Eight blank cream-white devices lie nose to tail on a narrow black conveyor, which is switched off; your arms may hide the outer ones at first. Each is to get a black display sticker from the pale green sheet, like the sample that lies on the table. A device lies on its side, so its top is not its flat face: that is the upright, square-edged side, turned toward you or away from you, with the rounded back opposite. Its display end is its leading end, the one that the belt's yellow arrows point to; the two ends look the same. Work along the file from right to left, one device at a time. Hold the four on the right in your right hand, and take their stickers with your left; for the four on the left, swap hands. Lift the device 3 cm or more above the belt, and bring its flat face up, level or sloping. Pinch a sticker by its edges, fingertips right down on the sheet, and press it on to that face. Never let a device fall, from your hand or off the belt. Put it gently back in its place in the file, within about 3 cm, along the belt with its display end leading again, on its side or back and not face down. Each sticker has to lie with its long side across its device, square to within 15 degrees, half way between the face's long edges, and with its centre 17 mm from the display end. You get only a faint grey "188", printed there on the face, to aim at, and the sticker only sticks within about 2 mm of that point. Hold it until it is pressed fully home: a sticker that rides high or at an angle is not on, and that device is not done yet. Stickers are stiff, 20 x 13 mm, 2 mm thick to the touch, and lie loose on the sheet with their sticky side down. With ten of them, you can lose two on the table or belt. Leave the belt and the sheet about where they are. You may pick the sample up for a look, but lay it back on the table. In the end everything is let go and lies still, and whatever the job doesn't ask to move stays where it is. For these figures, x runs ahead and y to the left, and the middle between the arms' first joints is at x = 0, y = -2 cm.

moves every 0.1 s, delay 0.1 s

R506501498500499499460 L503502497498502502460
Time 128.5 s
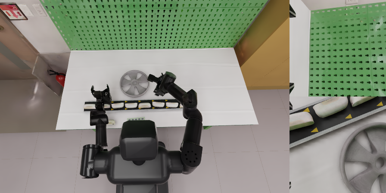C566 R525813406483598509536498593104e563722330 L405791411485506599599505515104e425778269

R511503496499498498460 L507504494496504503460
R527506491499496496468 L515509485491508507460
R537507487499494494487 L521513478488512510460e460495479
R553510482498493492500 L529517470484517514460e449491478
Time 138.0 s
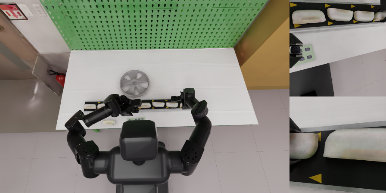C566 R590845384518598500499500600038e581732320 L483808355549587492485500401012e393747305

R500490500
R502478501
R504469502
R498465502500504502490
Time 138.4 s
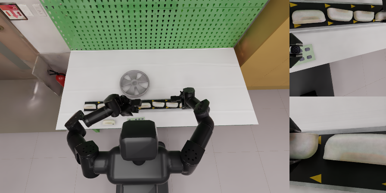C566 R589839383518598499498501600038e585728319 L483808355549587492485500401012e393747305

R492466501498508504490
R477475499495515508490
R467484498493519511490
R454491495490523514490
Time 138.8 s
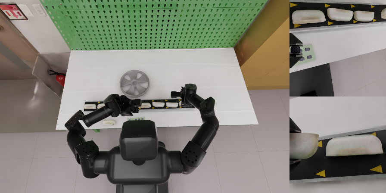C566 R581829382507599489517510598038e586723320 L483808355549587492485500401012e393747305

R446495492487527516490
R437496489485530519490 L502500500
R432497487484533520490 L504499500
R430497487484534521490 L509500500
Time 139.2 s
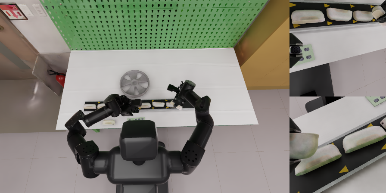C566 R558826377473592473551538577038e579727323 L484807355550586492485500401012e394747306

R428497486483535521490 L513501500
R431497485483534521490 L518501500
R433497484483533521490 L520501500
R441498484484530519490 L521501500
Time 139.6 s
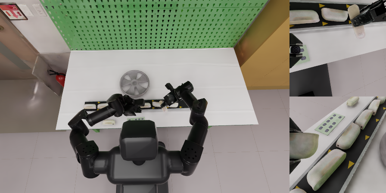C566 R529822372435572477564569535038e575734322 L490807356550586492485500401012e399748308

R448499484484527518490 L520501500
R459501485487523515490 L518501500
R466503485489519512490 L516501500
R478503487492513508490 L511501500
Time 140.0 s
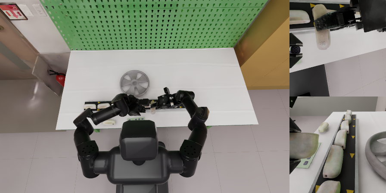C566 R510820368416554491554584501038e577743315 L498807356550586492485500401012e404750310

R487504489494508506490 L507501500
R495502495497504503490 L502501501
R499501498
L498502501
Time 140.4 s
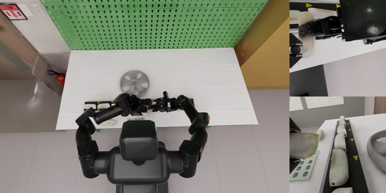C566 R507822365414550494551586493038e579747311 L500807356550586492485500401012e407750311

R500497501 L498502500
R500497501
hold
hold
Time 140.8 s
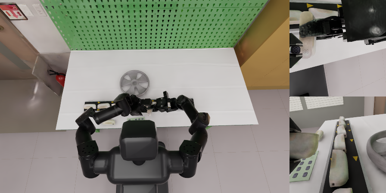C566 R507821366413550495550586493038e579748311 L500807356550587492485500401012e407750311

hold
L502503499
L504505498
L507510495
L509514494
L509514495
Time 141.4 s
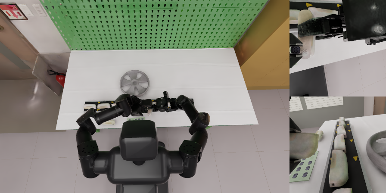C566 R507821366413550495550586493038e579748311 L502810356549587493485500401012e408751311

L508512496
L507511498
L507510497
L505509497
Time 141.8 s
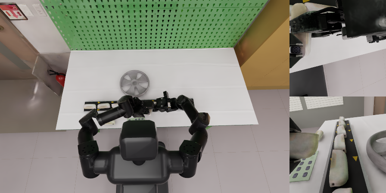C566 R507821366414550495550586493038e579748311 L504815355549587492485500401012e411753310

L504508497
L503506497
L502505497
R498498501 L502504497
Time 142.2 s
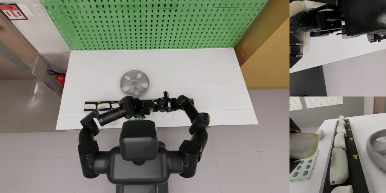C566 R507822366414551495551586493038e579748311 L505816354550587493485500401012e412754310

R498498501 L501504497
R497498501 L501503497
R497498501 L501503497
R497498501 L501503497
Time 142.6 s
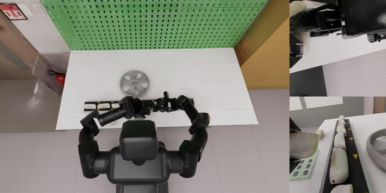C566 R508822366414551495551586493038e579748311 L505816354550587493485500401012e412754310

R498498500 L501503497
R498498500 L501503497
R498498500 L501503497
R498498500 L501503497500501500514
R498498500 L501502498500501500508
R498498500 L498497499500500500506
R498498500 L494491501
L491484502
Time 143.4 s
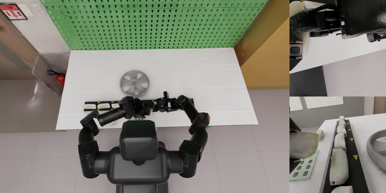C566 R506821365413549495549587493038e579748311 L505815354549587493485501401019e411753310

R502502501 L489480503
R503503500 L491481503
R503503500 L494486503
R502502499 L498492501
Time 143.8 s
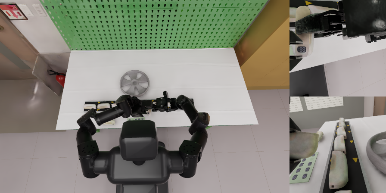C566 R506821366413549495550587493038e579747311 L501809355549587493485501401019e408751311

R502502499 L500496501
R502501500
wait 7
R505501501501497499490 L496505499500500502500
R509502501502494497490 L492510497500499504500
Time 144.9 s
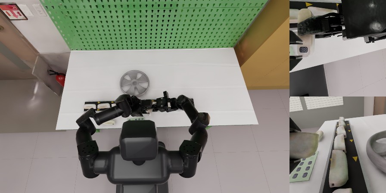C566 R508822365414550493550586494038e579746312 L500808355549587493485500401019e407751311

R518501506506489493490 L483522494500497508500
R525499510509484491490 L477530492501495511500
R537499515511479487490 L470540487501494515500
R543498518513475485490 L467545484500494517500
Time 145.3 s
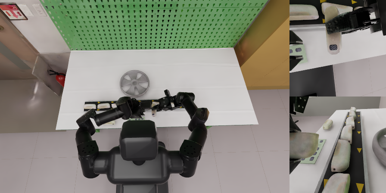C566 R520825366424562480560579514038e576740318 L491819353536593497493500400019e407752310

R550497522516470483490 L465549482500493518500
R555498522518467482490 L464549483500493518500
R559500521518466480490 L467545483500494516500
R562501520518465480490 L471541485500494515500
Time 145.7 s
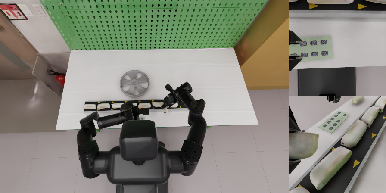C566 R543827373455584469560554559038e574732323 L477837347512599500503499400019e410755308

R564502519517465480490 L479531488500496511500
R565502517516466480490 L485523490500498508500
R560502515515468481490 L491512495500499504500
R556501514514471483490 L497506497
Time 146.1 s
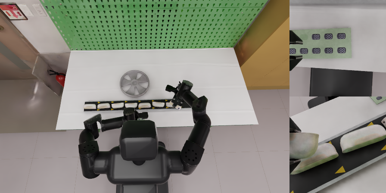C566 R569830381495598480531521593038e579727323 L471846344501600499507499400019e413758306

R547503512512476486490 L499502499
R542506509510480488490
R529511506507485492490
R520514503505490494490
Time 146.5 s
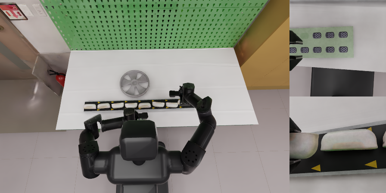C566 R585832386516599497504502600038e584725321 L471846343500600499508499400019e413758306

R510519501502495497490
R503522498
R497523498
R494522498
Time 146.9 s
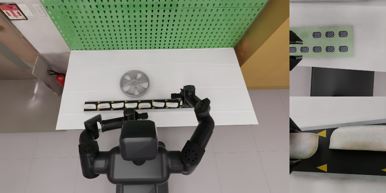C566 R589839387519598500500500600038e582729320 L471846343500600499508499400019e413758306

R494519498
R495515499
R495510499
R495506499
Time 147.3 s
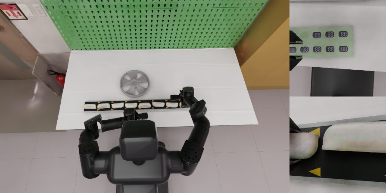C566 R589844387519598500499500600038e578734321 L471846343500600499507499400019e413758306

R495503500
R496502501
R496501500
R496501499
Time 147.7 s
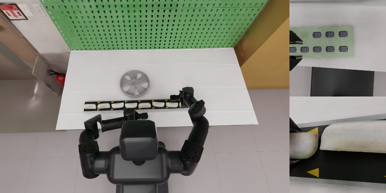C566 R589845387519598500500500600038e577735321 L471846343500600499507499400019e413758306

R496501499
R497501500
R497501500
R497501500
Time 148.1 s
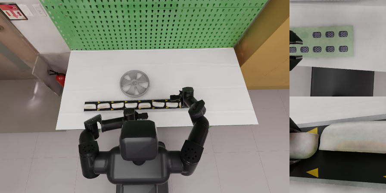C566 R588845387519598500499500600038e577735321 L471846343500600499507499400019e413758306

R498501500500499500527 L500501500
R498501499500499500527 L501502500
R499501499500500500524 L501505501500499501500
R503498500500500500508 L501507501
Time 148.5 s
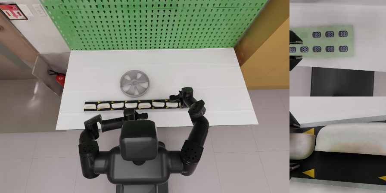C566 R587845386518598500498500600063e577734321 L471847344500600499508499400019e413759306

R503489501 L501509500
R503481501 L501511500
R501472502 L501511500
R499468502 L500510500
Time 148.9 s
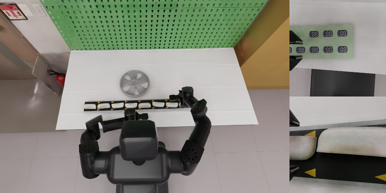C566 R586840386518598499498501600064e581730321 L471851344500600499508500400019e415760305

R486473502501501502500 L500509500
R476481502502502503500 L500508500
R463490500501502505500 L501505500
R455495499501501506500 L501503500
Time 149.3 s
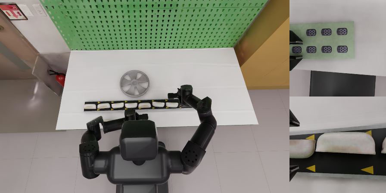C566 R577833385514599499501501600064e585724321 L471854343499600499508499400019e416761304

R455498499501501505500 L501501501
R456498498500500505500
R467499499500500504500
R477500499
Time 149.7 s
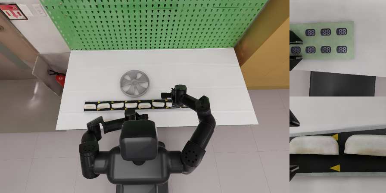C566 R561832384507600500502500600064e583724322 L471854344500600499508500400019e416761304

R489500498
R494500499
hold
hold
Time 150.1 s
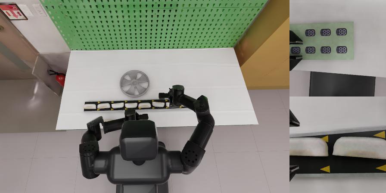C566 R559832383507600499502500600064e582724323 L471855344500600499508500400019e416761304

hold
R499502500500500501500 L500501500500500500480
R499505500 L500501500500500500480
R500511500501501501500 L500501498500500500488
R499516500 L500501498500500500488
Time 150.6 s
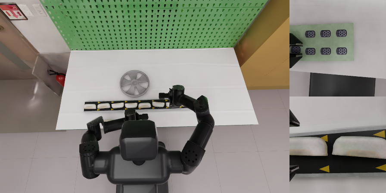C566 R558834384506600501503499600064e581726323 L471854344500600500508500400012e416761304

R499520498 L500500498500500500488
R498522498 L500498498
R498520498 L500488499
R498518498 L501478501499500499490
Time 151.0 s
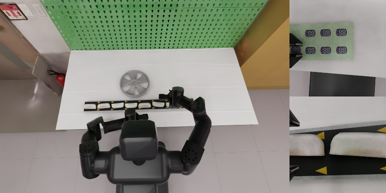C566 R559842384506600500504499600064e578730322 L471853343499600499508500400012e415760304

R498512499 L506466510500502494490
R498508499 L508461517501504491490
R499503500 L511455525501505487490
L515453527500506484490
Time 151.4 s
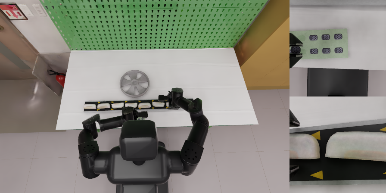C566 R558845383506600500504500600064e576733322 L474840347511599498503497400012e409756307

L515448532500507483490
L515446533500507482490
L514447533501506482490
L513451531501506484490
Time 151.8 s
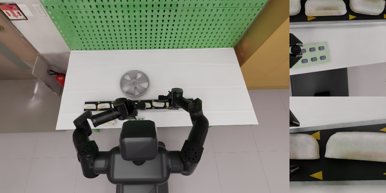C566 R558845383506600500503500600064e576733322 L481820357536593494491497400012e401749309

L510461525500504487490
L507469522500503490490
L503482513501502494490
L501490508
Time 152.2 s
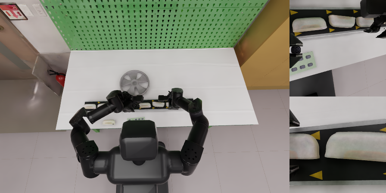C566 R558845383506600500503500600064e576733322 L484808365549587492485499401012e399746310

L501496503
L501497502
L501497502
L501497502
L501497502
L500498501
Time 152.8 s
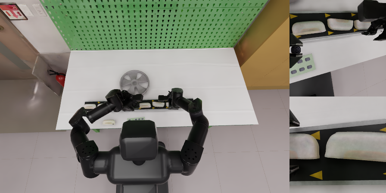C566 R558845383506600500503500600064e576733322 L484808365549587493485500401012e399746310

hold
hold
hold
R500500500500500500460
R500500500500500500460
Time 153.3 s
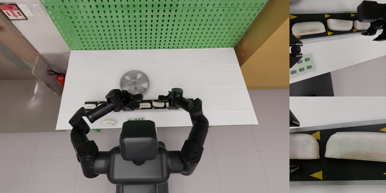C566 R558845383506600500503500600053e576733322 L484808365549587493485500401012e399746310

R500500500500500500460
R500500500500500500463
R500500500500500500463
R500500500500500500463
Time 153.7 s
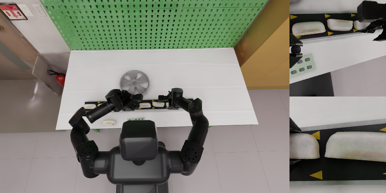C566 R558845383506600500503500600039e576732322 L484808365549587493485500401012e399746310

R500495500
R500491500
R501479501
R502470501
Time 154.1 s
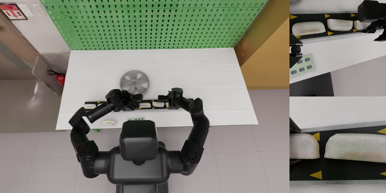C566 R557842383506600500503500600039e579730322 L484808365549587493485500401012e399746310

R498467500503497502490
R494468498505493504490
R487477493509488507490
R481485491512484509490
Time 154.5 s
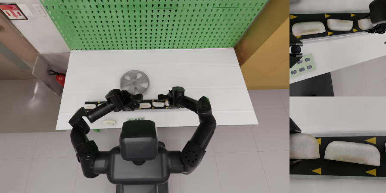C566 R552830382499600508492492599039e588723319 L484808365549587493485500401012e399746310

R474491482514479511490 L501500500
R470493479517476513490
R465494475518473515490 L506500500
R463495473519471516490 L510500499
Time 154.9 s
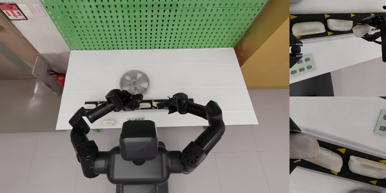C566 R538826375473592527462464585039e598720312 L485807365549587493485500401012e400746311

R460495471520470516490 L514500499
R459496471520470516490 L516502500
R460497472518471515490 L520502500
R462498474517472513490 L521502500
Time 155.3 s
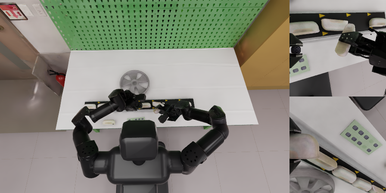C566 R521823364438571532445431548039e601722309 L492807365549587492485500401012e404747312

R464498478516475512490 L520501500
R466498481514478511490 L518501500
R473500484510483508490 L515501500
R478500487508487506490 L512502500
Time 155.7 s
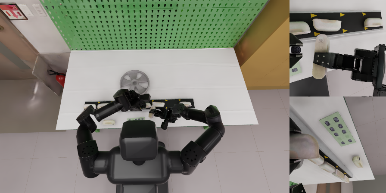C566 R508821356419554522448416514039e597726311 L499807365549587492485500401012e409748314

R487501492504492504490 L506502501
R494502496501497502490 L502502501
R498502498
R499501499
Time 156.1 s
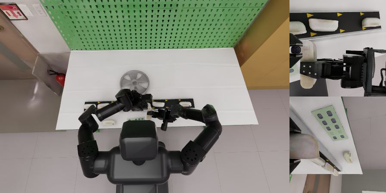C566 R505821354415550519451413508039e594727313 L501807365549587492485500401012e411748315

hold
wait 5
L502502500
L504505500
L508509499
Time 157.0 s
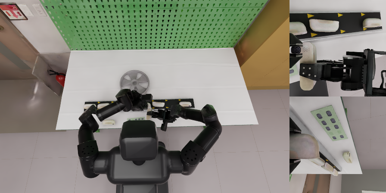C566 R505821354415549518451413508039e594727313 L501808366549587493485500401012e412748315

L510513497
L510514496
L508513496
L506511497
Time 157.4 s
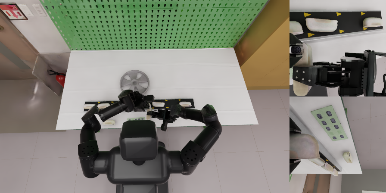C566 R505821354415549518451413508039e594727313 L505813366549587493485500401012e416750315

L505511497
L504510497
L504508496
L503506496
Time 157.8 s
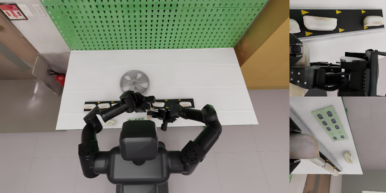C566 R505822354415550519451413508039e594728313 L507816365549587493485500401012e417751315

L502505496
R498498500 L502504496
R498498500 L502503496
R498498500 L502503496
